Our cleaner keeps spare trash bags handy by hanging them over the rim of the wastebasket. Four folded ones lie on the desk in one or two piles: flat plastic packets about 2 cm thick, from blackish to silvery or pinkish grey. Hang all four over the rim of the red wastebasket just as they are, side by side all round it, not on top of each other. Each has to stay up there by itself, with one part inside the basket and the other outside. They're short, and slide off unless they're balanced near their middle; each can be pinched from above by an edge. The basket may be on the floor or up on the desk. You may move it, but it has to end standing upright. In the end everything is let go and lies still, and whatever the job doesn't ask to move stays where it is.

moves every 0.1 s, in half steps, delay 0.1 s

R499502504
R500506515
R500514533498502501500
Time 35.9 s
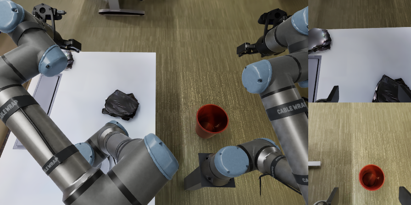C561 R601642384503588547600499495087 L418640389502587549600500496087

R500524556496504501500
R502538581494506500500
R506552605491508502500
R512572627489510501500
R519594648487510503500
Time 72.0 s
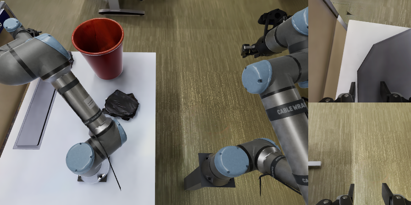C561 R601642384503588547600499495044 L323736463493598517599505515041

L492504500
L492504498
L494504498
L494506498
L496506499
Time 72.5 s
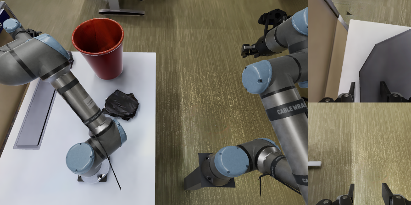C561 R601642384503588547600499495044 L322737463493598517599505514041

L498506499
L498506499
L498508499
L498510499
L501510498
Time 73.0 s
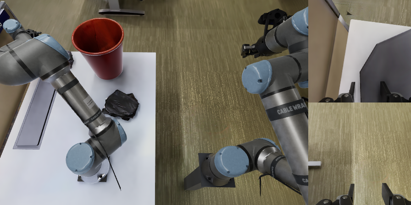C561 R601642384503588547600499495044 L322737463493598517599505514041

L500500500
L500500500
L500498500
hold
L501498498500500500481
L501498498500500500481
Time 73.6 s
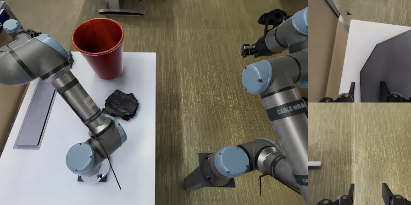C561 R601642384503588547600499495044 L321737463493598517599505514041

L501498498500500500460
L500498500500500500460
L501498498500500500468
L501498498500500500478
L501498498500500500487
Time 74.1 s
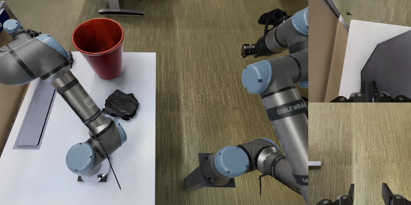C561 R601642384503588547600499495044 L321737463493598517599505514011

L500498500500500500491
L500498500500500500491
L500498500500500500491
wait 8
L508466502
L518434503
L531390506
L542356507
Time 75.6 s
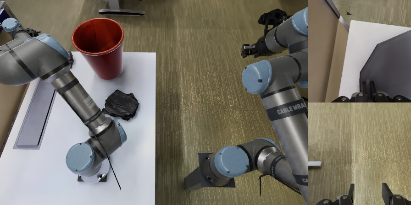C561 R601642384503588547600499495044 L322734463493598517599505514009

L547340508499504502491
L550334507499508502491
L546350506497522503491
L540368504493536504491
L540388498490548506491
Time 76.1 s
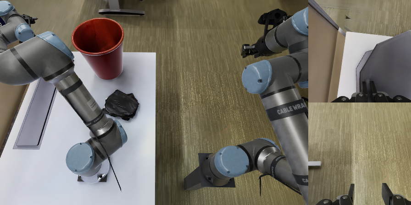C561 R601642384503588547600499495044 L328712464493598517599505510009

L541402492486556505491
L546412481486560505491
L550420474486562505491
L556426467486564505491
L560432462487564503491
